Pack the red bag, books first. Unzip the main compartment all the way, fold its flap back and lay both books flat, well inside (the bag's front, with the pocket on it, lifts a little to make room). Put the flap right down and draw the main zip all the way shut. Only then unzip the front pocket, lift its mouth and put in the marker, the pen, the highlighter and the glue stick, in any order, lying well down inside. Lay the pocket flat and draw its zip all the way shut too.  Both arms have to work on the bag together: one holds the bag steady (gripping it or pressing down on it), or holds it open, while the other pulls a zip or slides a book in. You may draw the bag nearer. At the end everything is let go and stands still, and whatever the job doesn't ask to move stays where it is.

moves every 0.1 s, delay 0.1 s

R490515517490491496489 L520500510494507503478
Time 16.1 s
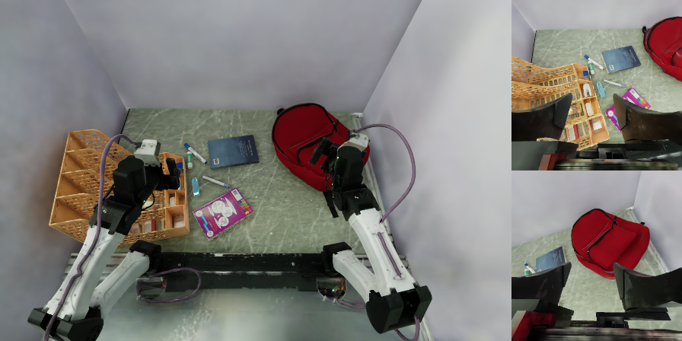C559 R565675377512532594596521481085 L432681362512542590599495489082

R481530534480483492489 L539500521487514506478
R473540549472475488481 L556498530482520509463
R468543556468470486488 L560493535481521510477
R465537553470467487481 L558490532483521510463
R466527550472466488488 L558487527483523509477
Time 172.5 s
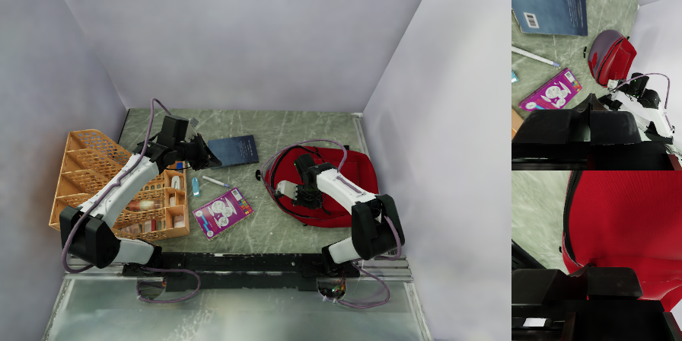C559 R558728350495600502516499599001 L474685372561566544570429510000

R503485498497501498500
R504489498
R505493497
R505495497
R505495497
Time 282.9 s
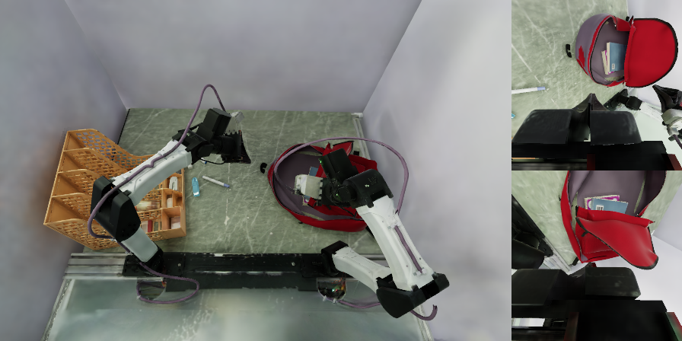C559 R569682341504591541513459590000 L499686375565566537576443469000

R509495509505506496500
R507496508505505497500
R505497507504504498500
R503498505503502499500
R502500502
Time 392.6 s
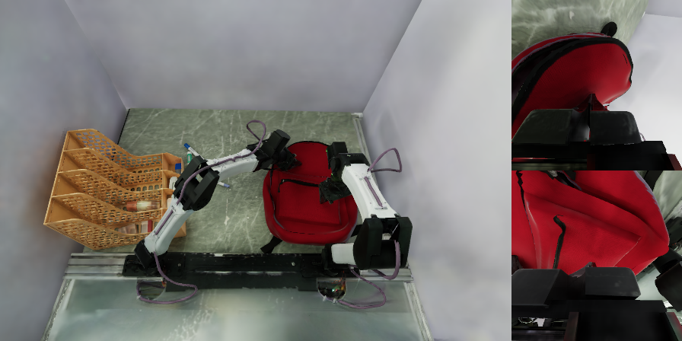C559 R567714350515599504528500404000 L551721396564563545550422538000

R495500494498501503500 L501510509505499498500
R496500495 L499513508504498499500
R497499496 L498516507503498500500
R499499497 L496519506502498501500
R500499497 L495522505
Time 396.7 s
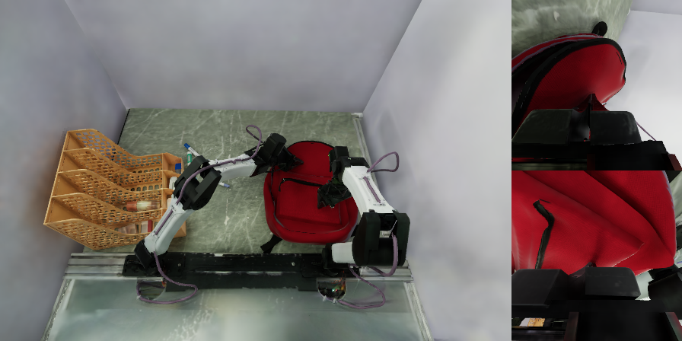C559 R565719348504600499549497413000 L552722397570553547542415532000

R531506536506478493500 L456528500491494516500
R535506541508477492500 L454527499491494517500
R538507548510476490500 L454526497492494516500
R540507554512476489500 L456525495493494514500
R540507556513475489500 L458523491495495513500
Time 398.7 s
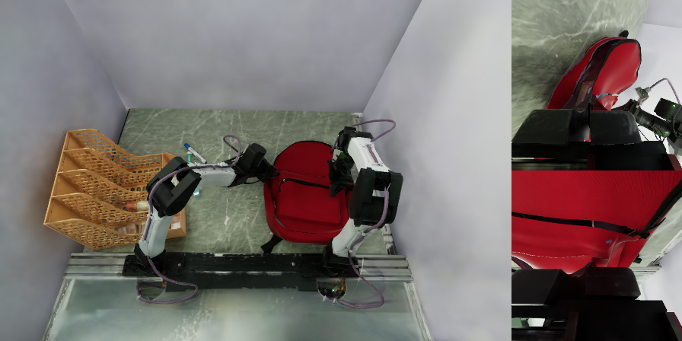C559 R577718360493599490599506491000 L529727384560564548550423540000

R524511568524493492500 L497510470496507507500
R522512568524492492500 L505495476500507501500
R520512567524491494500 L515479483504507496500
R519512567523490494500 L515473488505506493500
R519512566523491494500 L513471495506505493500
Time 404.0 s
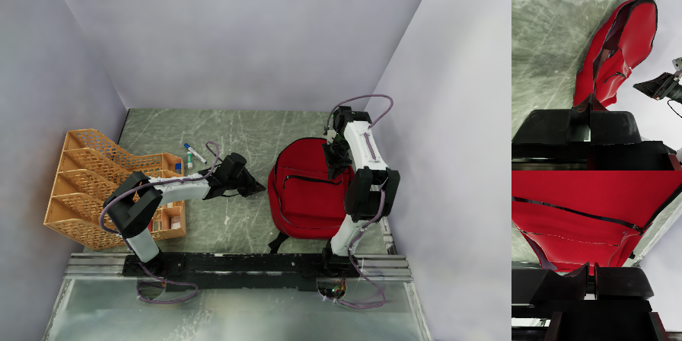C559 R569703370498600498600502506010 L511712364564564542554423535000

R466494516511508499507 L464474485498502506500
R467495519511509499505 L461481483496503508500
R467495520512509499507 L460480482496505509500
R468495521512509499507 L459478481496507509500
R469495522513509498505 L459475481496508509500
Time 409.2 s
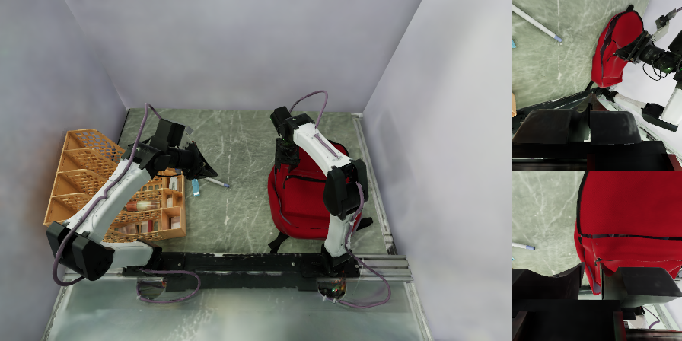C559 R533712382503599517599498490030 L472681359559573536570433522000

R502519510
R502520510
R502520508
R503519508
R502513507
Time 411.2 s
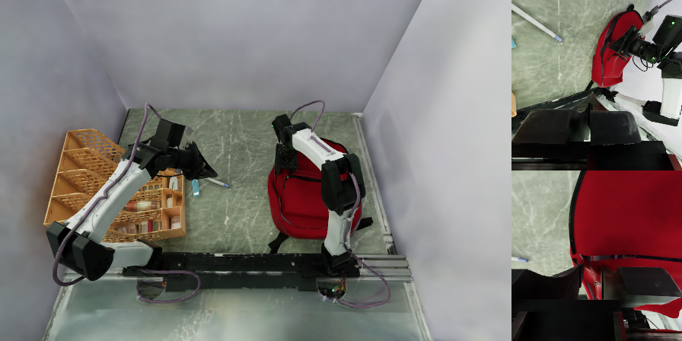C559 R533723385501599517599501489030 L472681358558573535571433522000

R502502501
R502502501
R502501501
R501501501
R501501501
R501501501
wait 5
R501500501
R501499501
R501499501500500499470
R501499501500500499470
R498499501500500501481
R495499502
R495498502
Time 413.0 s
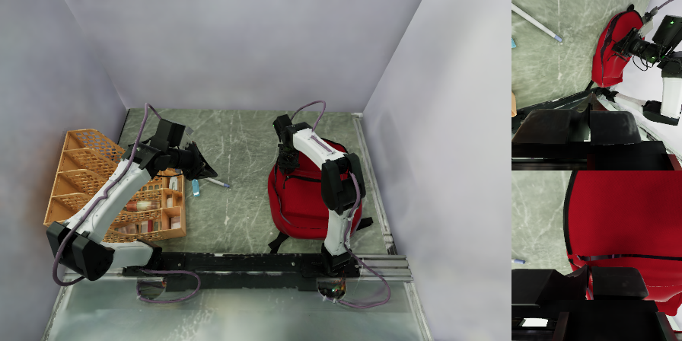C559 R534723385503599516599499489005 L472681359558573535571433522000

R495499502
R495499502
R495498502
R495499502
R495499502
R495498502
R495498502
R495499502
R495499502
R491497502501494501496
R486495502501489501496
R483495500501483501496
R480495497501479501496
R478496493501476501496
R475496489501473502496
R473496483500469502496
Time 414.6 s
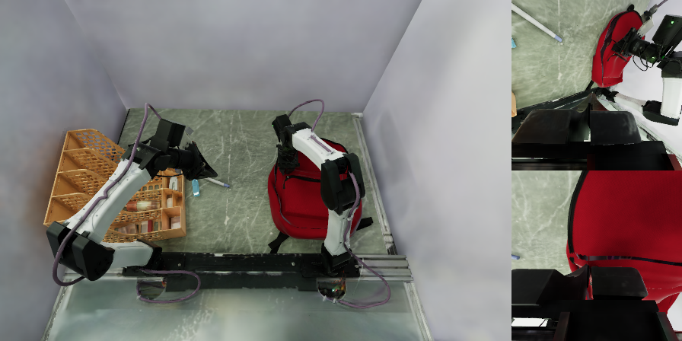C559 R534723384502599517600498499005 L472681359558573535571433522000

R473496477500466502496
R477496471500465502496
R481496466499464502496
R486496461498463501496
R490496458496462500496
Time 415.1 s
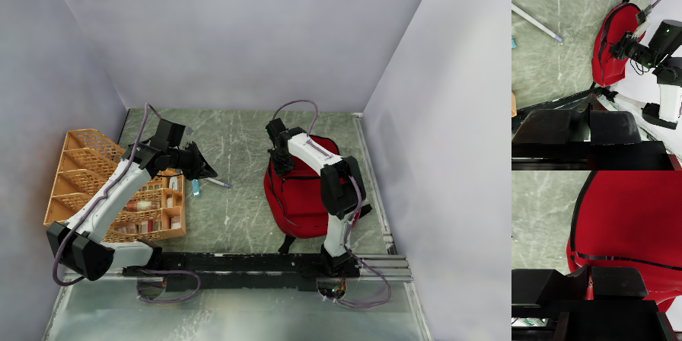C559 R528723380494598520596500528005 L472681359558573535571433522000

R495497454496462499496
R499497452495461498496
R504497450495461498496
R508497449494461497496
R512498449494462497496
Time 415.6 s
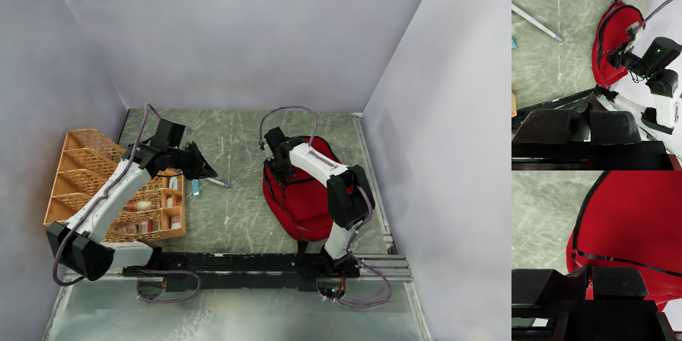C559 R528722371487597520582499557006 L472681359558573535571433522000

R514498449494462497496
R517497450494462497496
R518497451494462497496
R520497453494463497496
R521498455494465497496
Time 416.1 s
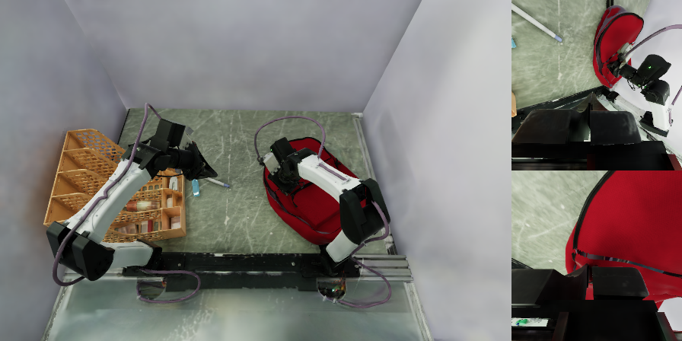C559 R535722360483597516558497581006 L472681359558573535571433522000

R516498461493471497496
R516497465493474498495
R516497468493477498495
R516497467493477498495
R513497469493480498495
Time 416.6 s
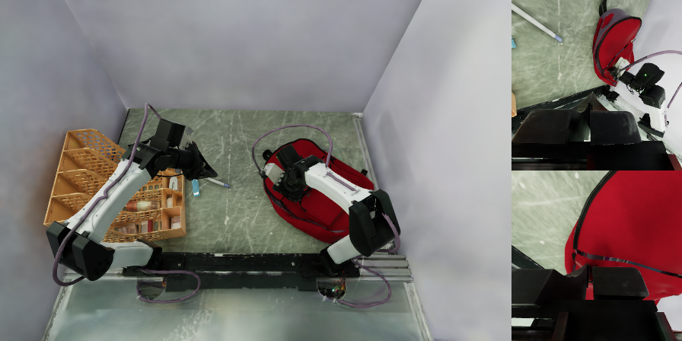C559 R539722354482598513541495591006 L472681359558573535571433522000

R512497471493482499495
R511497472493483499495
R511497472493483499495
R511497472494483499495
R511497473494484499495
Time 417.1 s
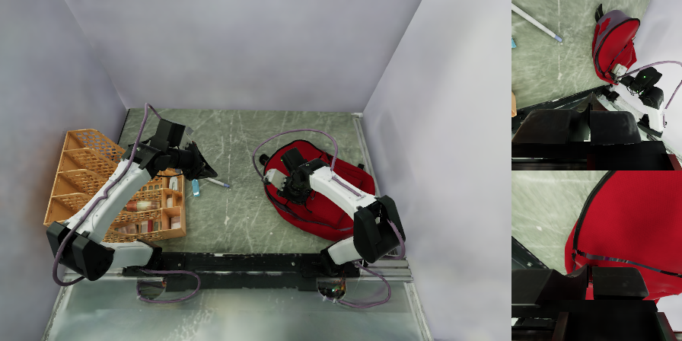C559 R543722352482598511531495595006 L472681359558573535571433522000

R509497475494486500496
R506497477493488500495
R504497478493490500495
R502497479494491500496
R502497480494492500496
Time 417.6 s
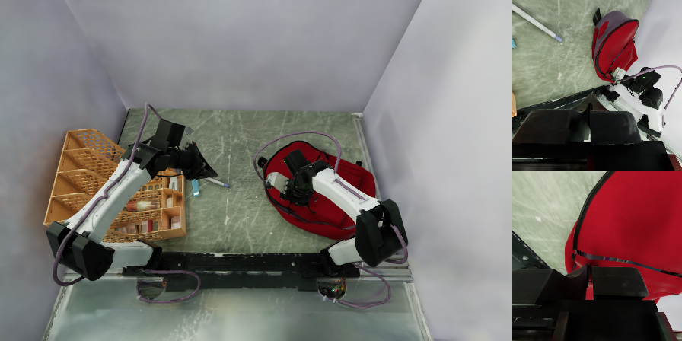C559 R544722351482598509527496596006 L472681359558573535571433522000

R502497480494492500496
R502497480494492500496
R502497481494493500496
R501498483495495500496
R500498487495497500496
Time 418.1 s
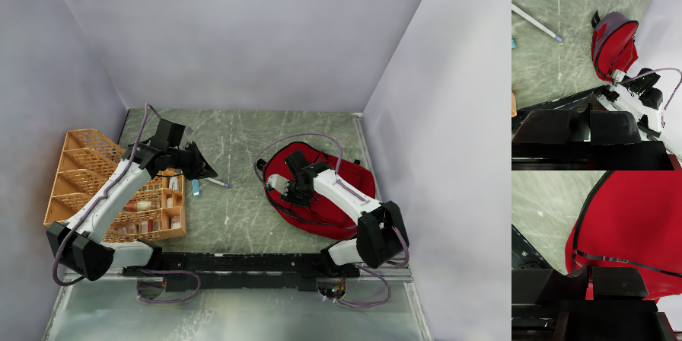C559 R545722348482598506522498598005 L472681359558573535571433522000

R499498491497499500496
R497499495
R497499497
R497499500
R496499501
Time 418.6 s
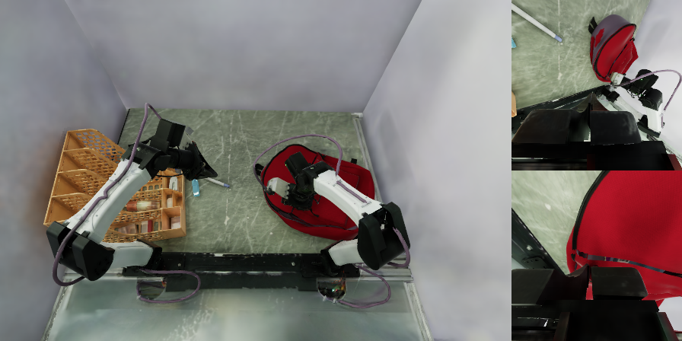C559 R546722345483599503520501598005 L472681359558573535571433522000

R497499502
R497499502
R497499503
R497499503
R497499503
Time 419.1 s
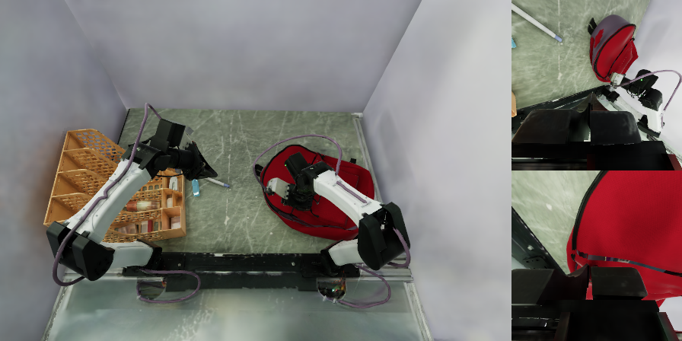C559 R546722345483599502520501598005 L472681359558573535571433522000

R497499503
R498499503
R498499503
R498499503
R498499503
R499500502500500501514
R500501501499500500510
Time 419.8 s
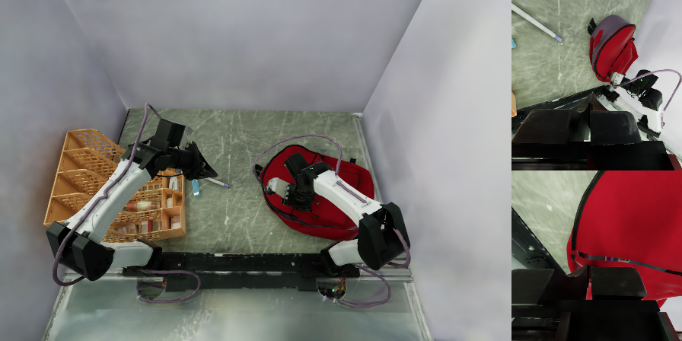C559 R545722345483599501521502598010 L472681359558573535571433522000

R500501501499500500521
R500500505501500500511
R501500506502500499509
R500500508
R500500508
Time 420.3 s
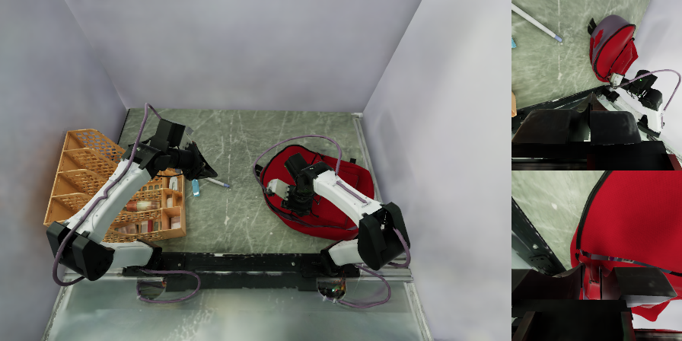C559 R545722343483599499521504598025 L472681359558573535571433522000

R500500508
R502491507 L513506505499498499500
R504482507 L527512509499496497500
R504476506 L533515512499495496500
R507471503 L538516515499493495500
R513470496 L538512521501491493500
R517472491497502498500 L536509523502490493500
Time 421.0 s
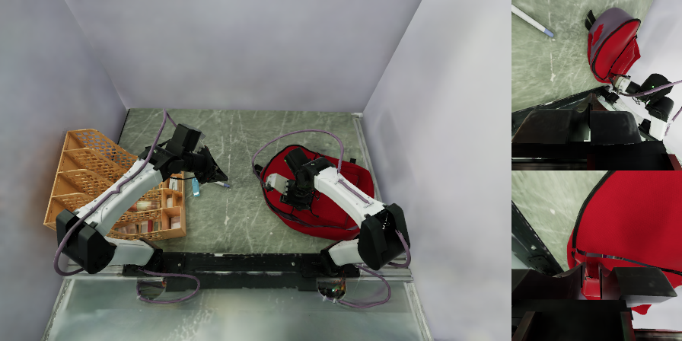C559 R544714347481598504519500598026 L484689360559573534569432527000

R521475488497507498500 L538510523502490493500
R524478486497511498500 L540510522502490492500
R523482485497513498500 L538508521502490492500
R524483485497516498500 L538509522502490492500
R525485485497519499500 L537508522502490492500
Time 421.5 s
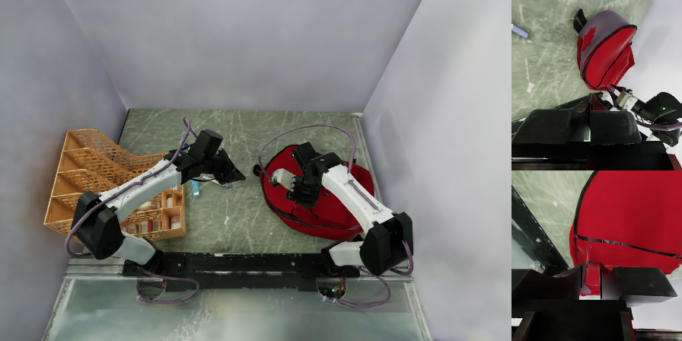C559 R549709346482598505526500597026 L497695364560571537564430532000

R526487485497520499500 L536507522502490493500
R521489487498516499500 L527502518502492494500
R517491487498514498500 L523498517502493494500
R515493487497512498500 L520493517503493493500
R516493487497512498500 L520492517504494493500
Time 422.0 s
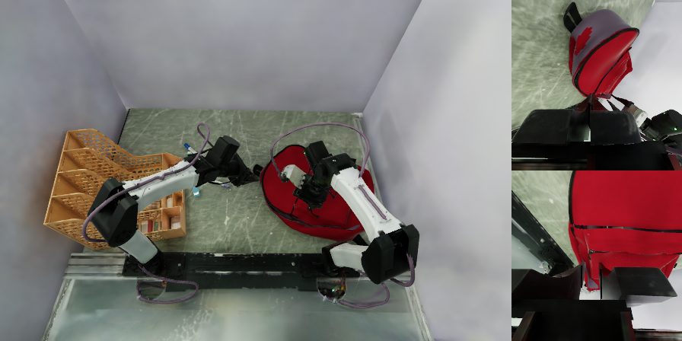C559 R554706344481598508540500592026 L507702367559570539560429537000

R517493488497512498500 L520491515504495494500
R515493489498511498500 L518490513504496494500
R514494489497510498500 L517488513503496494500
R513494489498509498500 L515487514504496494500
R513495489498509498500 L515487514504496495500
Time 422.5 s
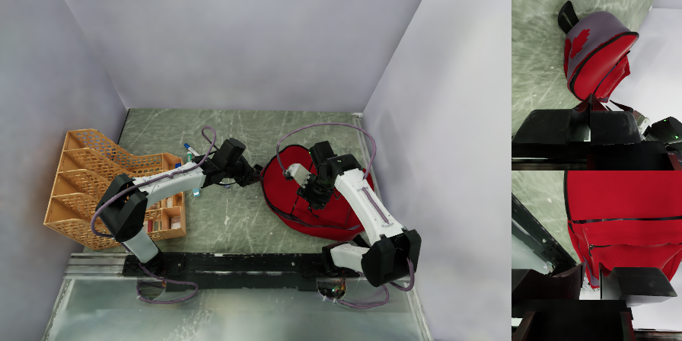C559 R557705343482598509547500588026 L511704369560569541557427539000

R512494490498509498500 L515487513504496495500
R511495490498508498500 L514486511503497495500
R510496490497507498500 L511485511503497495500
R509496491497506498500 L508485510503497496500
R509496491498506498500 L507485509504498496500
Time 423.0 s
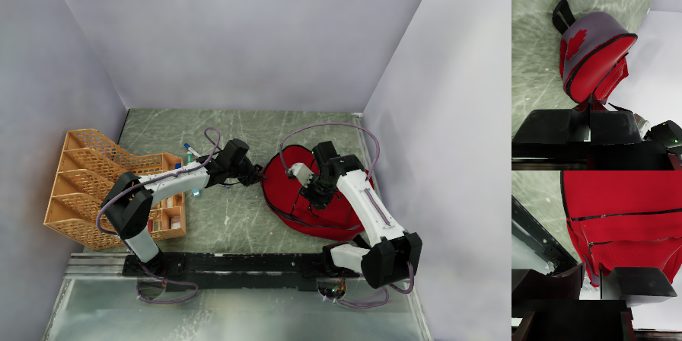C559 R557704343482598510549500587026 L513705370560568542556427540000

R509496491498506498500 L507485509504498496500
R508496491498506498500 L507485509503498496500
R507497492498505498500 L506487508503498497500
R505498495498503498500 L504491505502499498500
R503499498 L501498502
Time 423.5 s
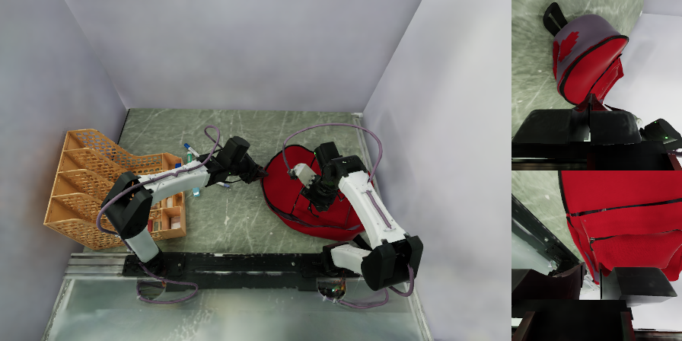C559 R559703340484598509554501584026 L515701372561565546552424538000

hold
L499502499
L499502499
L499502499
L499502499
L499502499
L499502499
L499502499
L499502499
L499502499
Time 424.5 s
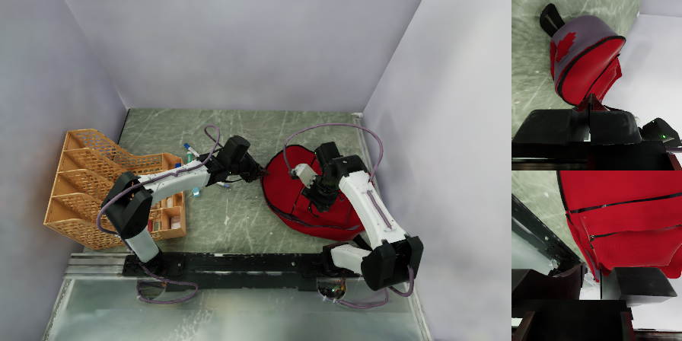C559 R560703340485599508554501584026 L515701372561565546552424538000

L499502499
L499502499
L499502499
hold
L500502499
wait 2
R497507501501499501500 L508511505
R496515501501498501500 L516520512
R494522501501497501500 L523528518
R495529498499497500500 L529524522
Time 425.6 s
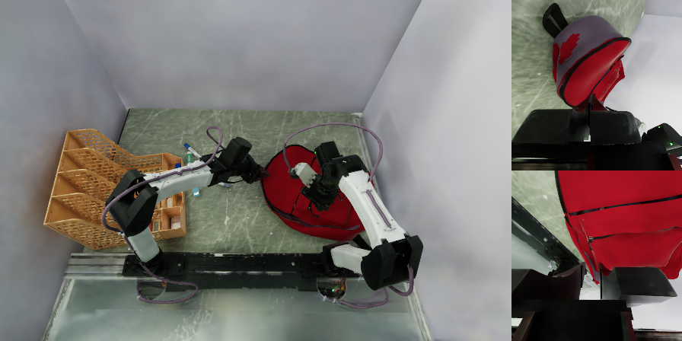C559 R559705342484598510554500584026 L517710373559569543555427541000

R495528497498497500500 L530514524504500496500
R494524498499497500500 L531506525505499494500
R495519498 L523498520505499494500
R496518496 L515499515505499495500
R496519495 L507503510504499496500
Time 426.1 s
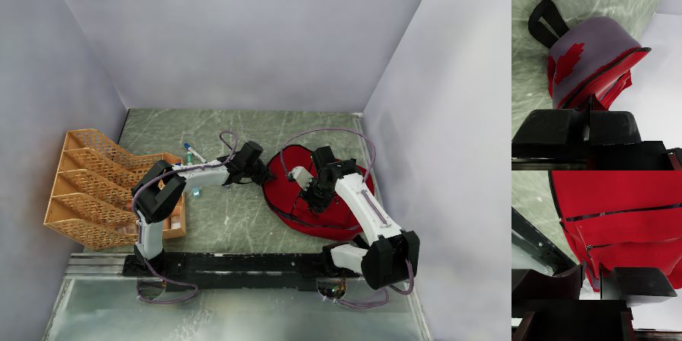C559 R558711343484598511552499585026 L526719378560567543555426539000

R497520494498498500500 L504509507503498497500
R497520494497498500500 L501513505502498498500
R497518494497499500500 L499517503
R497514494 L497517502
R498514493 L496519501
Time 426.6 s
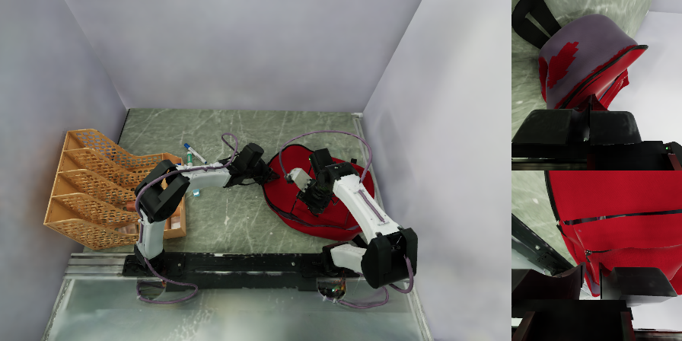C559 R558714344484598511552499585026 L527719379563563545551422536000

R498513492497499500500 L495522500498499502500
R498515491497499499500 L494525499498499503500
R497515491497499499500 L493528498497499504500
R497515491497499499500 L491530497497499504500
R499514491497500499500 L491531497496499505500
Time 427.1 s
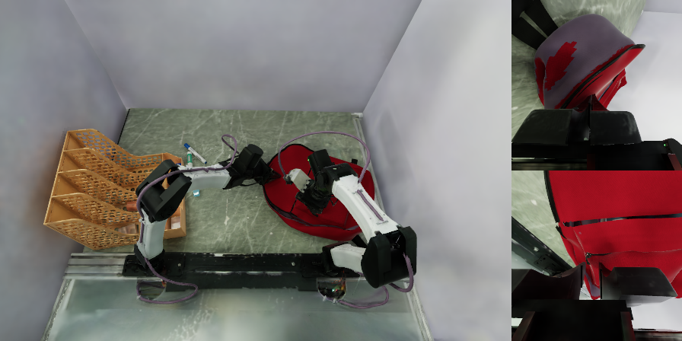C559 R557715344484598511551499586026 L528719380565559547549420534000

R500513491496500499500 L490530496495498506500
R500512491496500499500 L489530496495498507500
R500512491496500499500 L489530496494498507500
R500512491496500499500 L489531496494498507500
R500512491497500499500 L489530496494498508500
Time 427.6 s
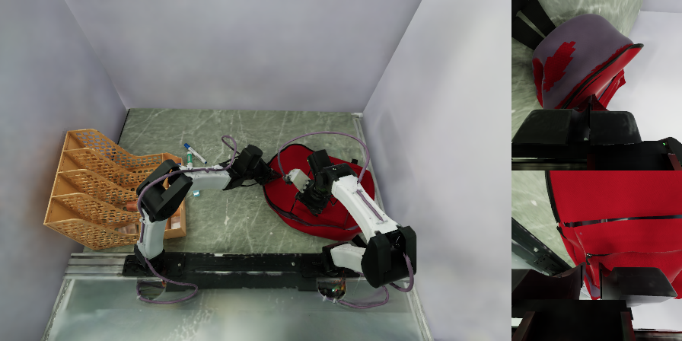C559 R557716344484598511552499586026 L529719380566558547547419533000

R500512491497500499500 L488530496494498508500
R500512491497499499500 L488530495494498508500
R500511491497499499500 L488530496494498508500
R500510489496499500500 L488530496494498508500
R500508487496499500500 L488530496494499508500
R499509485497499500500 L488530496494499508500
R499509483496499500500 L488529496494498508500
R499509481496499499500 L488530496494499508500
R500510480495500499500 L488530496494498508500
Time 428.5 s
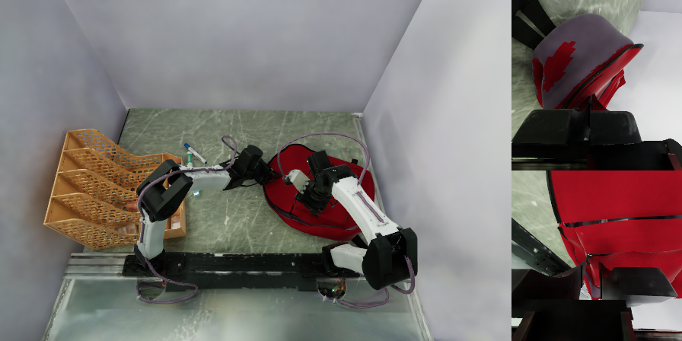C559 R557716343483598513551497586026 L529719380566558547547419533000

R501511479495500499500 L489529496494499507500
R502511479495500499500 L488529496494499508500
R502511479494500499500 L488530495494499508500
R502510481493500498500 L488530495494499508500
R501505487496500499500 L488529495494499508500
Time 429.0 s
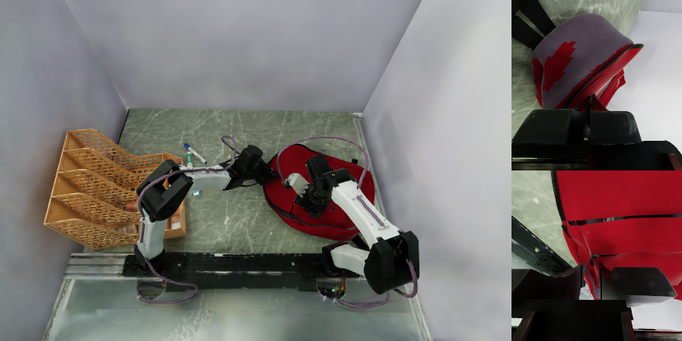C559 R556718341484598511551499586026 L529719380566558547547418533000

R501504489497500499500 L488530495494499508500
R501504489497500499500 L488530495494498508500
R501503490497500499500 L488530496494498508500
R502503491497500500500 L488530496494499508500
R501503492497500500500 L488530495494499508500
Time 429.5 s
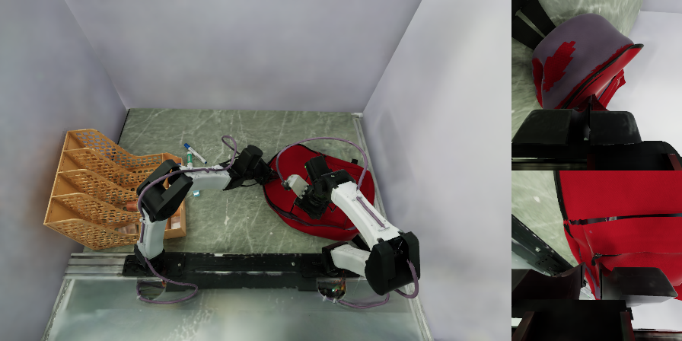C559 R556718340484598511551498586026 L529719380566558547547418533000

R501503494 L488529495494499508500
R501502494 L488530495494499508500
R501502495 L488530496494499508500
R501502495 L488529496494499508500
R501502495 L488530496494499508500
R500504496 L488530495494499508500
R499506496 L488529495494499508500
R499508497497500500495 L488529495494499508500
R498510498497500500495 L488529496494499508500
R498510498497500500492 L488529495494499508500
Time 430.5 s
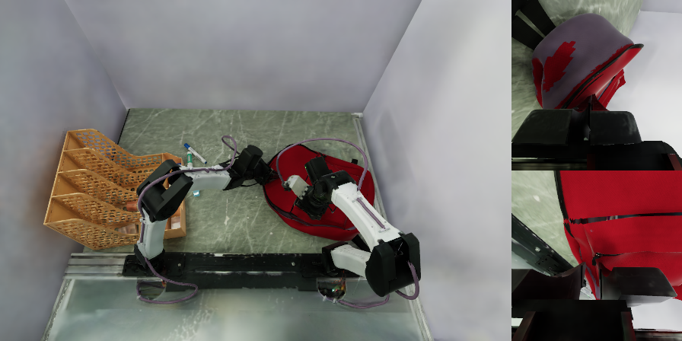C559 R556718340484598512551497586022 L529719380566558547547418533000

R498510498497500501495 L488529495494499508500
R498510497496500501500 L488530495494498508500
R497510496496500501500 L488529496494498508500
R497510496496500501500 L488529496494498508500
R497509496496500501500 L488529496494498508500
R497509496496500501500 L488529496494498508500
R497509496496500501500 L488529496494498508500
R497509496496500501500 L488529496494498508500
R497509496496500501500 L488529496494498508500
R497506498496505501500 L488529496494498508500
R497503500496510501500 L488529496495498508500
R496503501496515501500 L488529496494498508500
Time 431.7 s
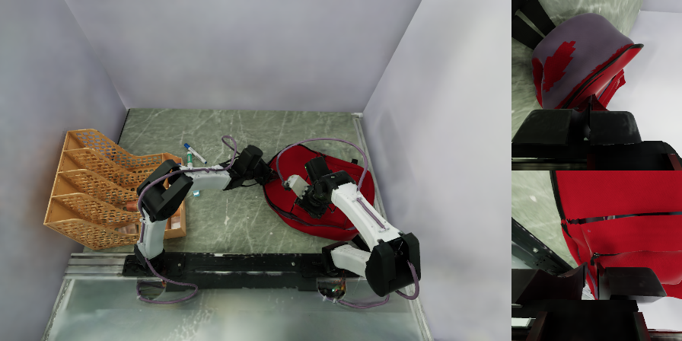C559 R557718340485598513553497585018 L529719380566558547547418533000

R495503502496518502500 L488529496494498508500
R495502503497514502495 L488529496494498508500
R495503504497510502495 L488529496494498508500
R495504503497506502500 L488529496494498508500
R494503502497504503500 L488529496494498508500
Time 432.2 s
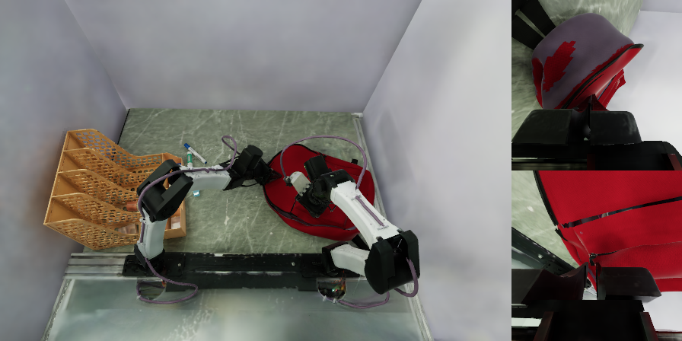C559 R557718341488598514564497577014 L529719380566558547547418533000

R494503501497503503500 L488529496494498508500
R494503501498502503500 L488529496494498508500
R494503501498502503500 L488529496494498508500
R494503501498502503500 L488529496494498508500
R494503501498502503500 L488529496494498508500
R494503501497501503500 L488529496494498508500
R495504502498501503495 L488529496494498508500
R495504503498501503495 L488529496494498508500
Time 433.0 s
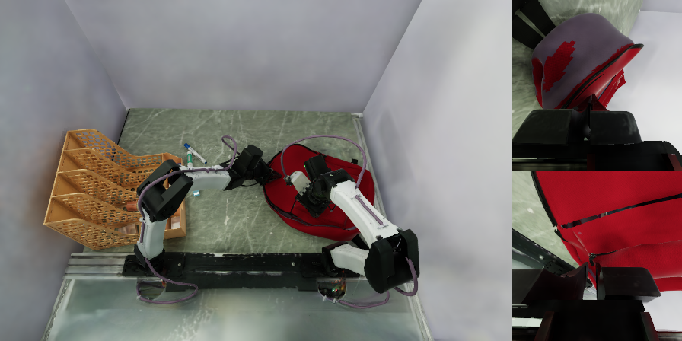C559 R557718341489598514565496576011 L529719380566558547547418533000

R495504503497501503495 L488529496494498508500
R494504502497501503495 L488529496494498508500
R493504501497501504495 L488529496495498508500
R493503501497501504495 L488529496494498508500
R493504501497501504495 L488529496494498508500
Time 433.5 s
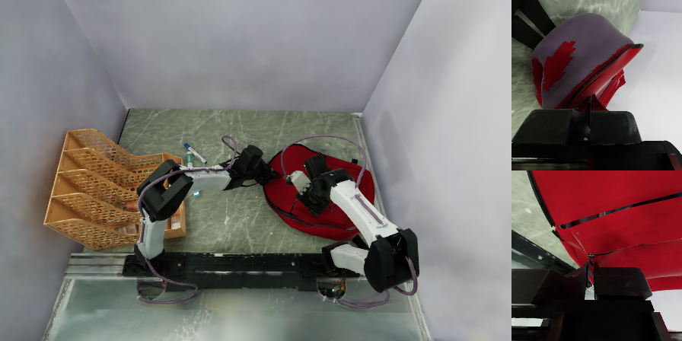C559 R557718341489598514565496576008 L529719380566558547547418533000

R493504501497501504495 L488529496494498508500
R493504501497501504506 L488529496494498508500
R493504501497501504500 L488529496494498508500
R497500501497501504500 L488529496494498508500
R501497501497501504500 L488529496494498508500
R500493500497502504500 L488529496495498508500
R499488500497504503500 L488529496495498508500
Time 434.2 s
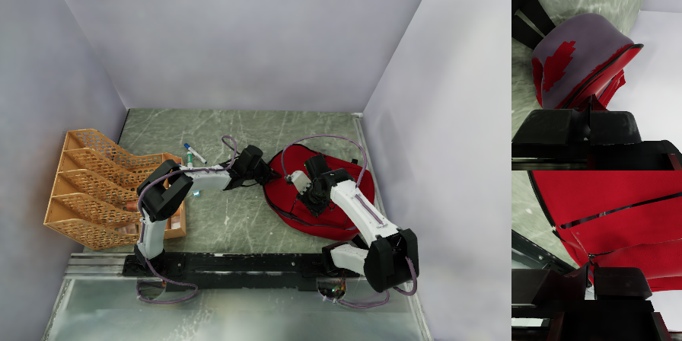C559 R557718341487598514566498575008 L529719380566558547547418533000

R498484500498506502500 L488529496494498508500
R496479501498508501500 L488529496494498508500
R495477503499510501500 L488529496494498508500
R494474506500511501500 L487530495494499508500
R492475509501512501500 L487530495494499508500
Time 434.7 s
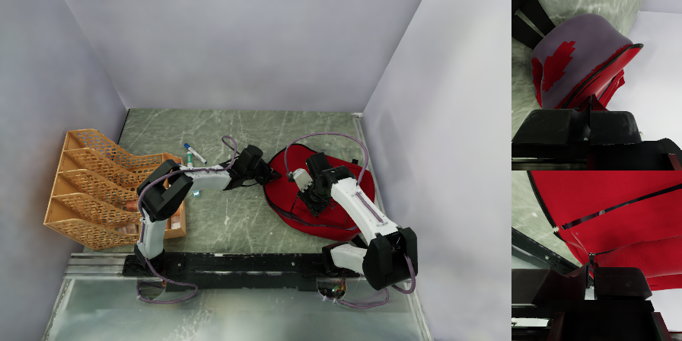C559 R557716341488599511573501568008 L529719380567557547546418534000

R491476511502511501500 L487530495494499509500
R491479511503508501500 L487531495494499509500
R492481512505504502500 L487531495494499509500
R492482512506502502500 L487531495494499509500
R493482512506500503500 L487531495494499509500
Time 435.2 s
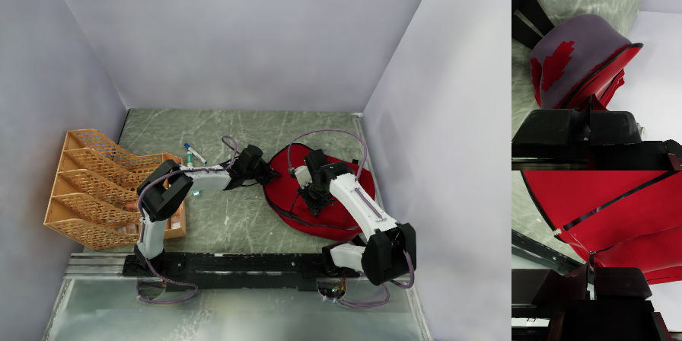C559 R556715340491599509579502561008 L529719380567557548546418533000

R493483512506500503500 L487531495494499509500
R493483513506499503500 L487531495494499509500
R493484512506499503500 L486532494494499509500
R493487512506499503500 L486532494494499509500
R494492510505499502500 L486533494493499510500
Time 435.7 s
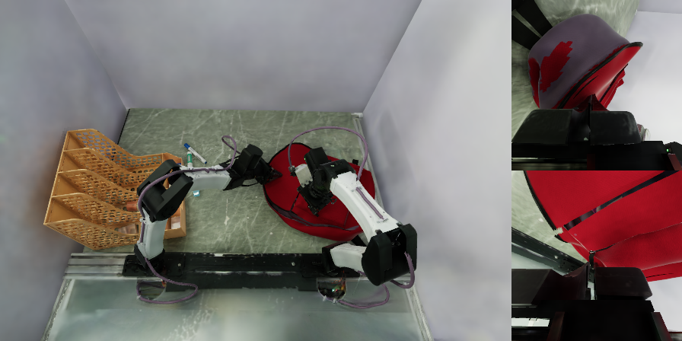C559 R556711341491599509579501561008 L530718381567556548545417532000

R495496510505499502500 L485534493493499510500
R495498510504500502500 L485534493493499510500
R496498509504500502500 L485534493493499510500
R496498509504500502500 L485534492493499510500
R498501505504508502490 L485534492493499510500
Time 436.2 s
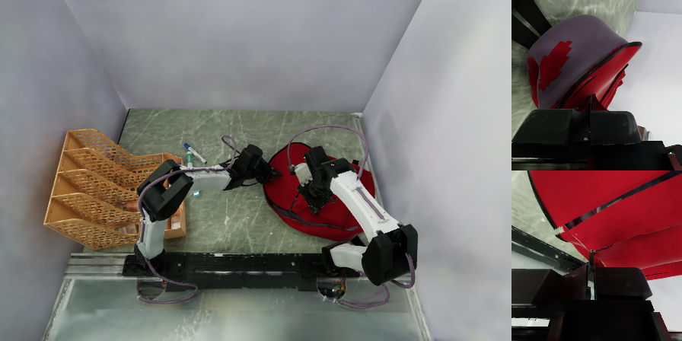C559 R556711341491599510579501562008 L530718381568556548545417532000

R499503501504516502493 L485534492493499510500
R500504504504523502493 L485534492493499510500
R501504506504528501493 L485534492492499510500
R504507511503530499493 L485535491492500511500
R507508516502532498493 L486535490492500511500
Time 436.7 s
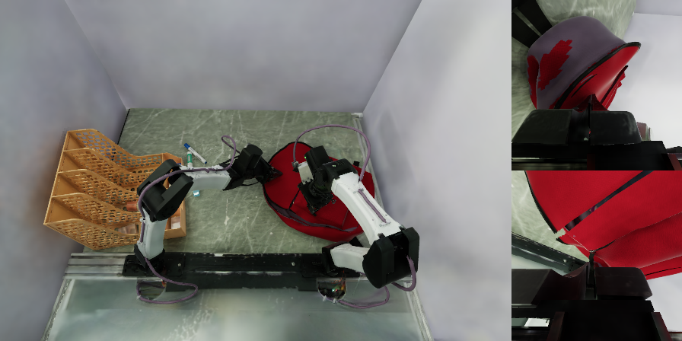C559 R553710340489599513591505541008 L530718382568555550544416532000

R510507522503533496493 L486534490492500510500
R511507528503534496493 L486534489492500510500
R513506534503534495493 L486533490492500510500
R514504538504534495493 L486533490492500510500
R516503542506533494493 L486532490492500510500
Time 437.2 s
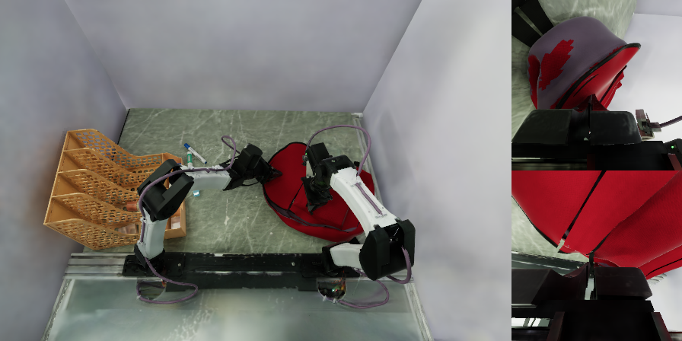C559 R553711344493599510599506510008 L530718382567555549544416532000

R517502544507533494493 L486531490492500510500
R517501545508530494493 L487531490492500510500
R517501544508527494493 L486531490492500510500
R516502541508523494493 L487531489492500510500
R515502534507517494493 L487530489492500510500
